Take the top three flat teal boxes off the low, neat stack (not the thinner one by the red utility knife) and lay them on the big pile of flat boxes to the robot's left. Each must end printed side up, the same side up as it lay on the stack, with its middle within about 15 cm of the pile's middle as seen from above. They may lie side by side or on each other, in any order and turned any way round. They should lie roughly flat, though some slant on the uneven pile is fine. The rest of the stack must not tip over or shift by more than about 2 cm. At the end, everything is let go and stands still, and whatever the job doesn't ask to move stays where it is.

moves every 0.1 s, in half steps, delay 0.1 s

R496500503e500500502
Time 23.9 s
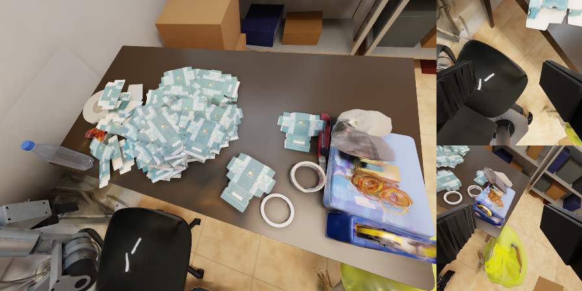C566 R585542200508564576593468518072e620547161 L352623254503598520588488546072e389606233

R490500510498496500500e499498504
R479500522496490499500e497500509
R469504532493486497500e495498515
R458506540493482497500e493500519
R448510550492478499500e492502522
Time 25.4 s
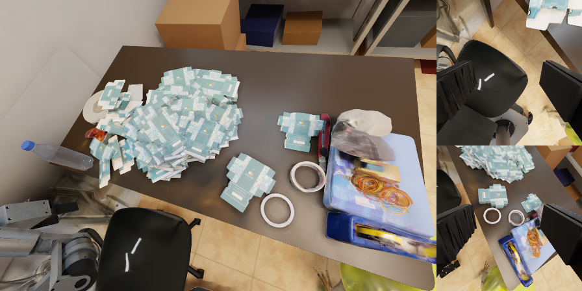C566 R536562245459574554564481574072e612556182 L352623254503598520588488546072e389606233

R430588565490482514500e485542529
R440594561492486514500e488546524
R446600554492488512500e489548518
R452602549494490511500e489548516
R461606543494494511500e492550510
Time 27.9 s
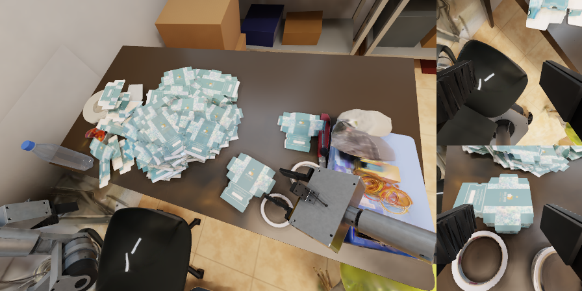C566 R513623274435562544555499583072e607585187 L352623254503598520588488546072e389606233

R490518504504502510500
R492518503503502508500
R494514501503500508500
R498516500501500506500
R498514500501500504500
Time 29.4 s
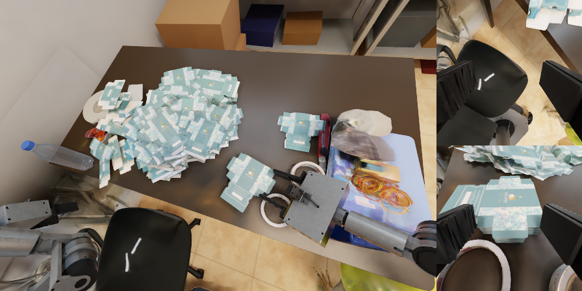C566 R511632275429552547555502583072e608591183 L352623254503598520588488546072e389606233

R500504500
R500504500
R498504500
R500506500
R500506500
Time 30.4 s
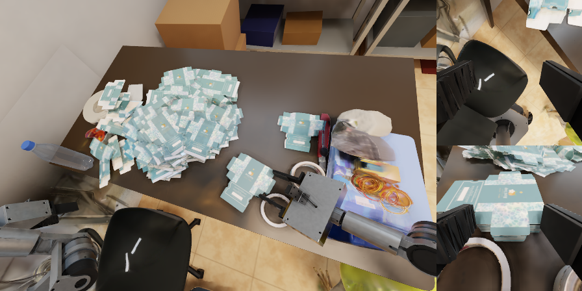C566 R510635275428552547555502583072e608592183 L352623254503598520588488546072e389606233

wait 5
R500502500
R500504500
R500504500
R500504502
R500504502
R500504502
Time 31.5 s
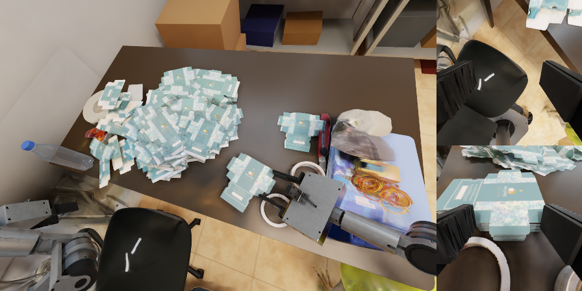C566 R511635275428552547555502583072e608593183 L352623254503598520588488546072e389606233

R500506500502500500500
R500504500
R502502500500500498485
R500500500500500500485
R500500500500500500496
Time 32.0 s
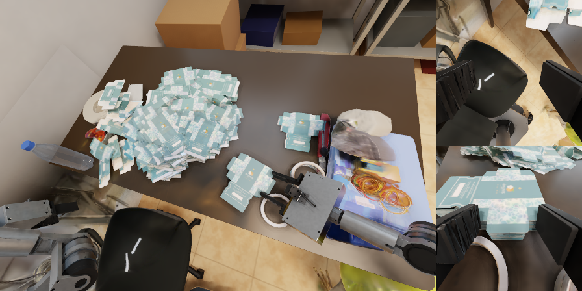C566 R511636275429552547556501583058e607593183 L352623254503598520588488546072e389606233

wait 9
R500502500
R498504500
hold
hold
hold
hold
hold
hold
hold
hold
R500502500
R500504500
hold
hold
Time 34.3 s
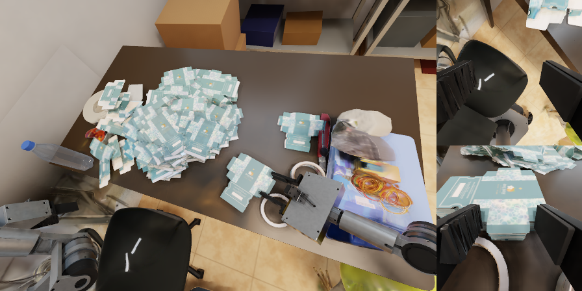C566 R510637275429552547555501583058e607593183 L352623254503598520588488546072e389606233

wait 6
R500498500500500500495
R500500500500500500495
R500500500500500500495
R502498500500500500495
R500500500500500500495
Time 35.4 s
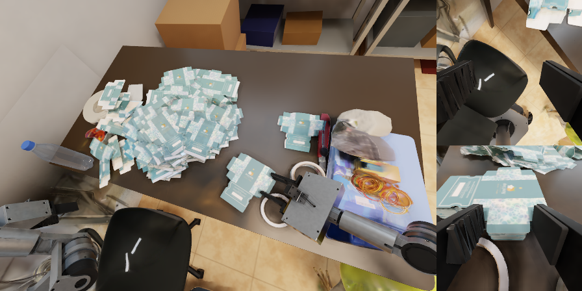C566 R510637275429552547555501583051e607593183 L352623254503598520588488546072e389606233

R500500500500500500495
R500500500500500500495
R500500500500500500495
R500500500500500500495
R500500500500500500495
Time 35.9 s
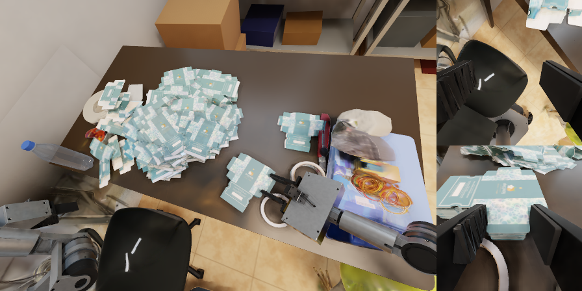C566 R510637275429552547555501583045e607593183 L352623254503598520588488546072e389606233

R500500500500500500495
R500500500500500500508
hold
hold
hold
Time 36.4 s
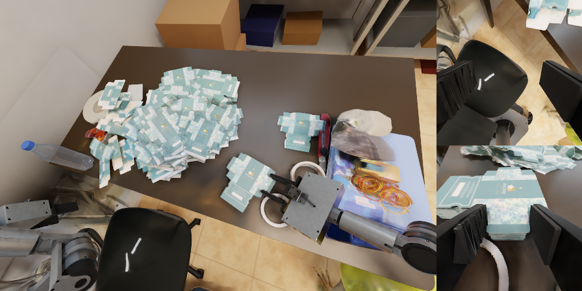C566 R510637275429552547555501583045e607593183 L352623254503598520588488546072e389606233

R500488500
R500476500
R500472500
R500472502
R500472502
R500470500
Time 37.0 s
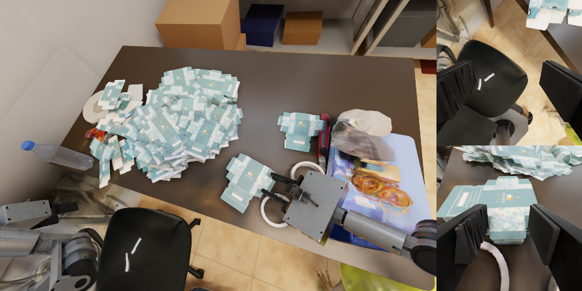C566 R510631275429552547556501583044e608591184 L352623254503598520588488546072e389606233

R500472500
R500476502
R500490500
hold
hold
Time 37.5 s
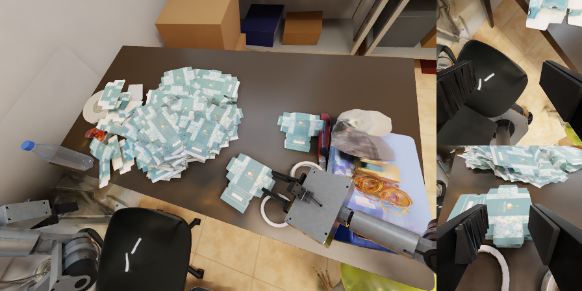C566 R510626275429552547555501583044e608589184 L352623254503598520588488546072e389606233

hold
R500506500500500500527
R500512500500498500527
R500514498500498500506
R500514498
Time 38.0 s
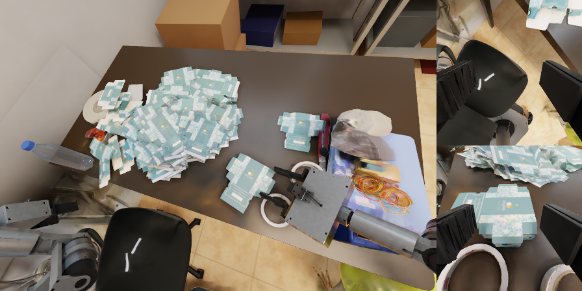C566 R511628275429552547555500584071e608589184 L352623254503598520588488546072e389606233

R500512498
R502510500500498500500
R500510500
R500508500
R500506498
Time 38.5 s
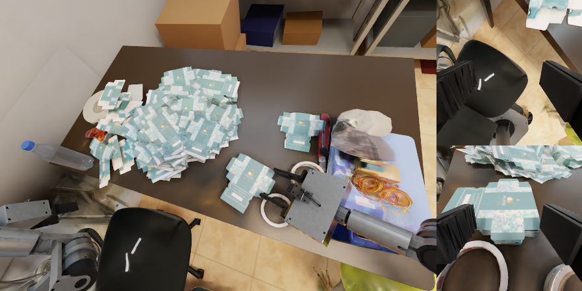C566 R511631275428552546554500584071e608590184 L352623254503598520588488546072e389606233

R500506498
R500506500
R500506500
R500506500
R500506500
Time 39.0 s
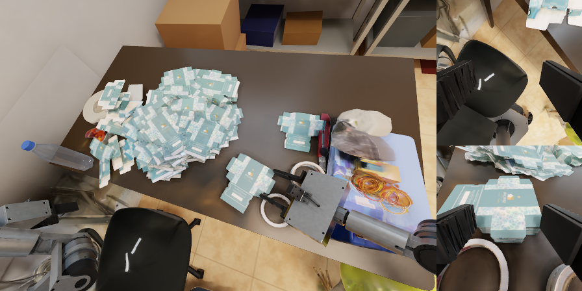C566 R511632275428552546554500584071e608591183 L352623254503598520588488546072e389606233

R500506500
R500504498
R500504498
R500506500
R500506500
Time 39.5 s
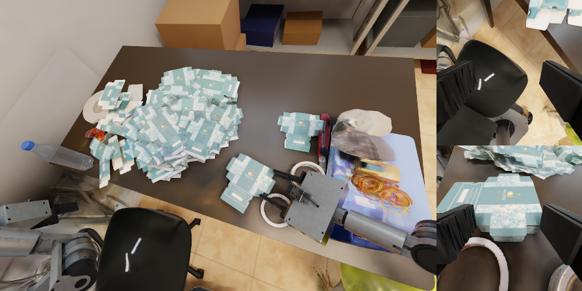C566 R511633275428552546554500584071e608592183 L352623254503598520588488546072e389606233

R500504500
R500504500
R500506500
hold
hold
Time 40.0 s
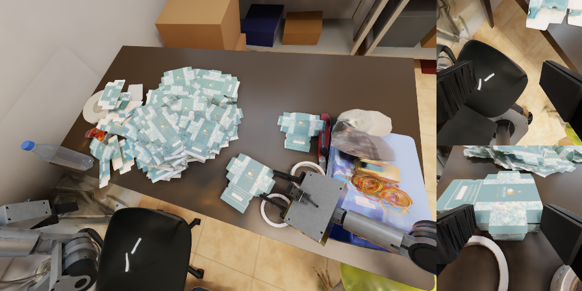C566 R511635275428552546554500584071e608592183 L352623254503598520588488546072e389606233

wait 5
R500502500
R500504498
R500504498
R500504500
R500504500
R500504500
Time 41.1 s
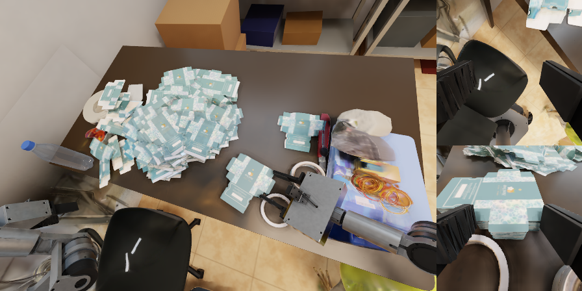C566 R511636275428552546554500584071e608592183 L352623254503598520588488546072e389606233

R500504500
R500504500
R500502500500498500495
R500500500500498500495
R498500500500500500494
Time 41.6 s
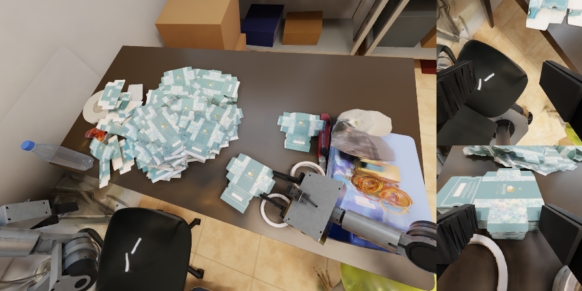C566 R511636275428552546553500585067e608593183 L352623254503598520588488546072e389606233

R500500500500500500494
R500500500500500500494
R500500500500500500494
hold
hold
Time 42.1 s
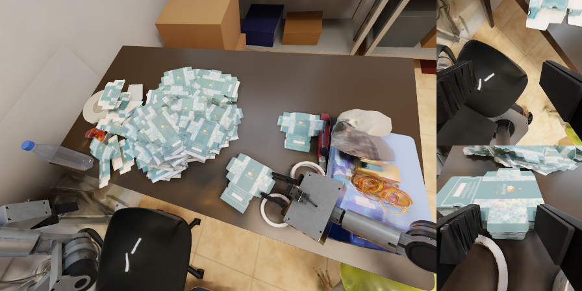C566 R511636275428552546554500584058e607593183 L352623254503598520588488546072e389606233

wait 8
R500502500
R500504500
R500504500
hold
hold
hold
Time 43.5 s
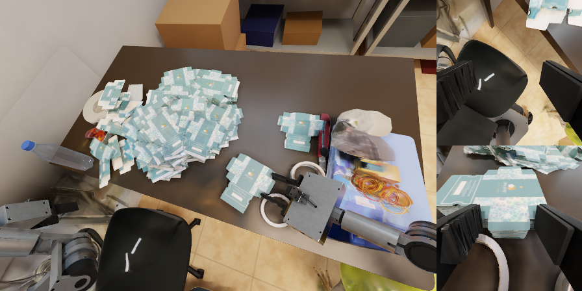C566 R511637275428552545553500585058e607593183 L352623254503598520588488546072e389606233

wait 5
R500500500500500500495
R500500500500500500495
R500500500500500500495
R498500500500500500495
R500500500500500500495
R500500500500500500495
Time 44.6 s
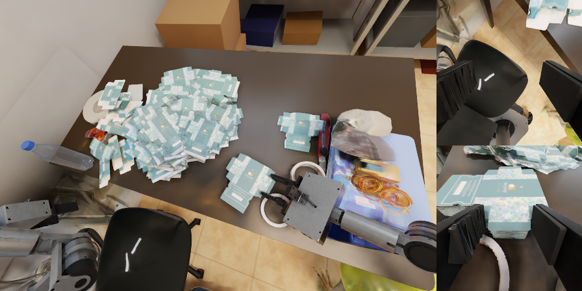C566 R511637275428552545553500585048e607593183 L352623254503598520588488546072e389606233

R500502500500500500495
R500500500500500500495
R500500500500500500495
R500498502500500500495
R500500500500500500507
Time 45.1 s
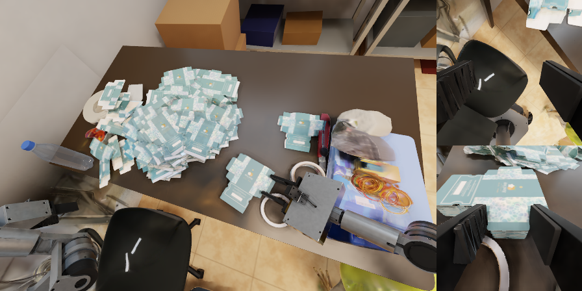C566 R511637275428552545553500585045e607593183 L352623254503598520588488546072e389606233

hold
hold
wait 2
R500494500
R500488500
R500486500
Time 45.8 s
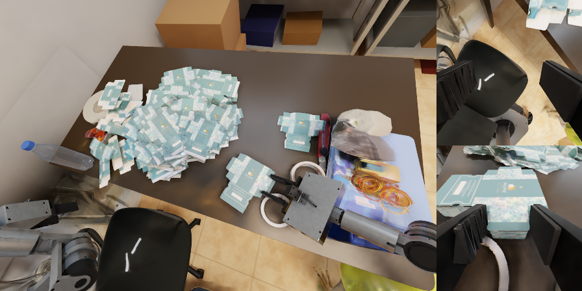C566 R511636275428552545554501584045e607593183 L352623254503598520588488546072e389606233

R500486500
R500492500
hold
hold
hold
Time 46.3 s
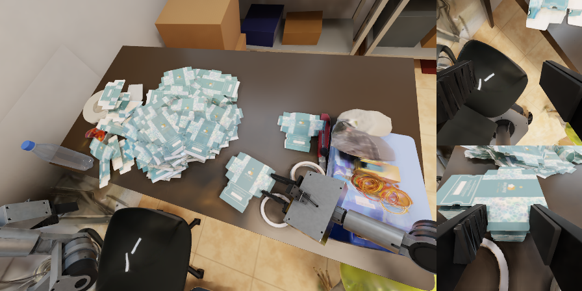C566 R511634275428552546554501584045e608592183 L352623254503598520588488546072e389606233

R500488500
R500476500
R500474502
R500474502
R500472500
R500472502
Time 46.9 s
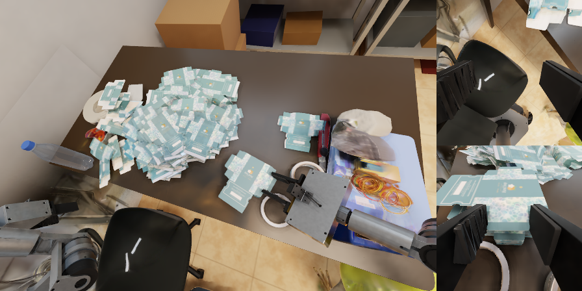C566 R511628275428552545554501584045e608590184 L352623254503598520588488546072e389606233

R500486502
hold
hold
hold
R499500504e498502502
R493494517504502499500e490510510
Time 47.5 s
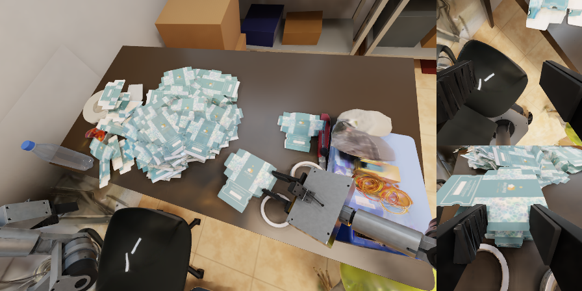C566 R511626275428552545553500585045e607590185 L352623254503598520588488546072e389606233

R483486533508502501500e481518518
R476478547511504502500e470524526
R471470564514508502500e459532534
R464462575516508501500e446536540
R459458582517510503500e435538544
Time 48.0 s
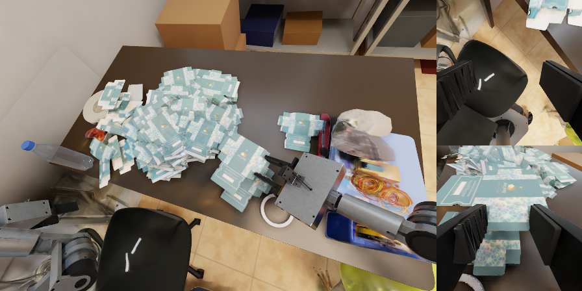C566 R505619290430546555558491581045e598596192 L352623254503598520588488546072e389606233

R455450589517514505500e423538546
R453448589515516505500e413536546
R452450587512518508500e404530545
R448456584508518509500e395526541
R444462577504518510500e387518538
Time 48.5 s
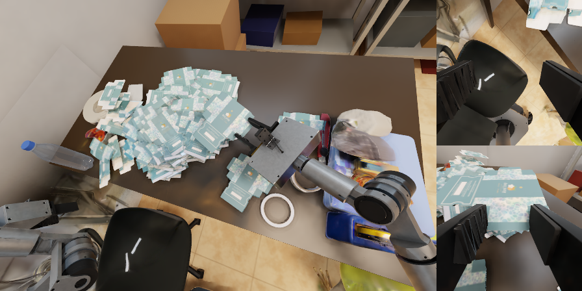C566 R493607314439535571571485569045e574604203 L352623254503598520588488546072e389606233

R445470568502520510500e385512530
R437480556495518509500e380504525
R430492543491516508500e381496519
R422498532490514510500e380490511
R418510516487510506500e387484503
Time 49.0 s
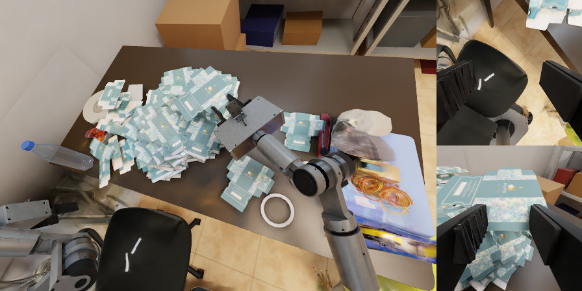C566 R477603329449534579583494556045e544605209 L352623254503598520588488546072e389606233

R413516503485506505500e396478498
R411518491485504505500e403476492
R411522481484502503500e415476488
R414522474486500500500e425476487
R424518473488500500500e439478486
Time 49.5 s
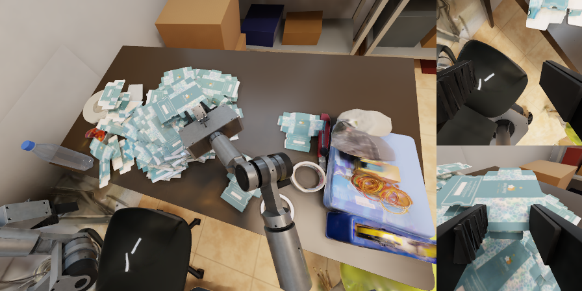C566 R455609327452544576585503552045e520600208 L352623254503598520588488546072e389606233

R439516474490498502500e451482486
R453510478494498501500e466488490
R471506485496500499500e481490493
R489502494e492494499
hold
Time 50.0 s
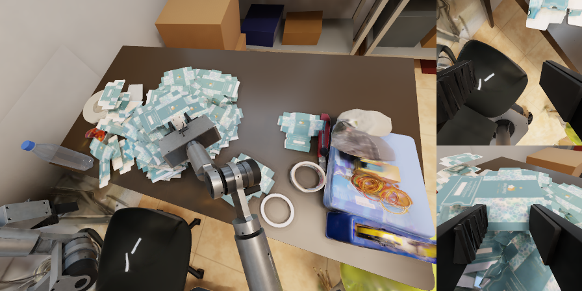C566 R444612323452549573585507552045e510597206 L352623254503598520588488546072e389606233

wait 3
R500504500
R500508500
R500510500
R500508500
R500508500
R500508500
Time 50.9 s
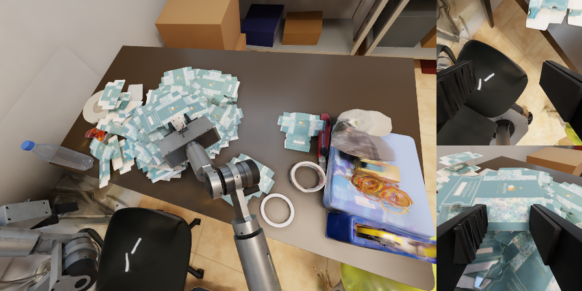C566 R444613323452549573585507552045e510597205 L352623254503598520588488546072e389606233

R500506500
R500504500
R500504500
R500506500
R500506500
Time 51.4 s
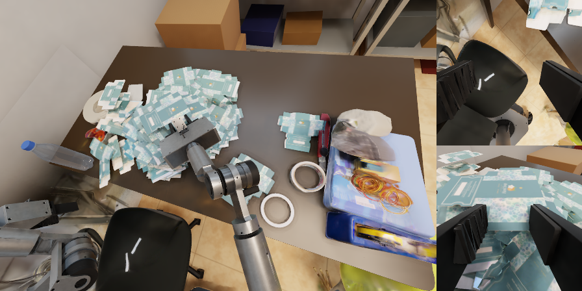C566 R444615323452549573585507552045e510597205 L352623254503598520588488546072e389606233

R500504500
R500506500
R500506500
R500504500
R500504500e511502504
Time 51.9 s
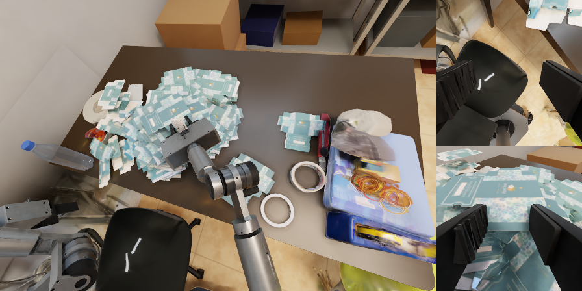C566 R444616323452549573585507552045e511598205 L352623254503598520588488546072e389606233

R502504500e511502504
R502504500
R500504500
hold
hold
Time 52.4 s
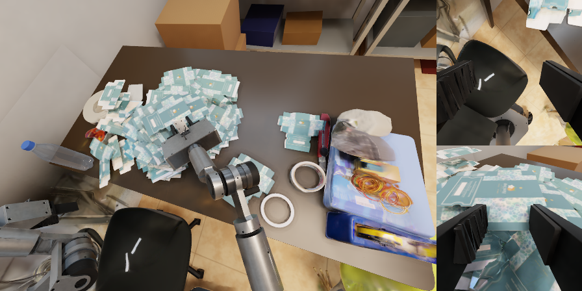C566 R444617323452549573585507552045e512598205 L352623254503598520588488546072e389606233

hold
hold
R500500500500500500515
R500500500500500500515
hold
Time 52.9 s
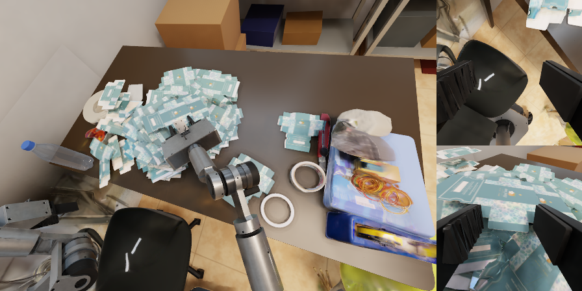C566 R444617323452549573585507552060e512598205 L352623254503598520588488546072e389606233

hold
hold
hold
R503492495500498500511
R507486491500500500511
R508480488
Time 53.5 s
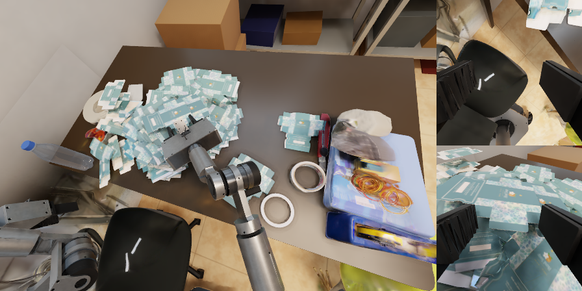C566 R445615322451548573585507552070e512599205 L352623254503598520588488546072e389606233

R508478486
R507484493
R507480493
R507476491
R507474491
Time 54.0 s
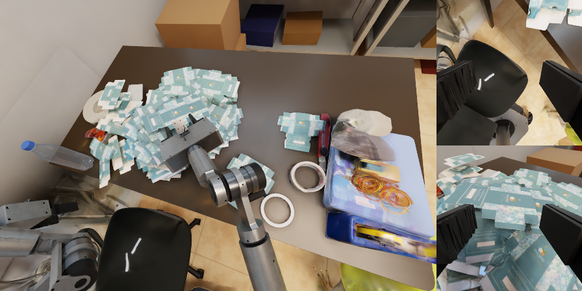C566 R447610319451548573585507552070e513601205 L352623254503598520588488546072e389606233

R505482493
R503480495
R503476495
R505472495
R505472493
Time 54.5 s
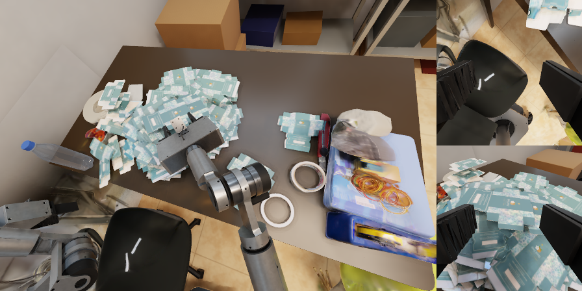C566 R448604317451549572585507552070e513600205 L352623254503598520588488546072e389606233

R503482495
R500494500
hold
hold
hold
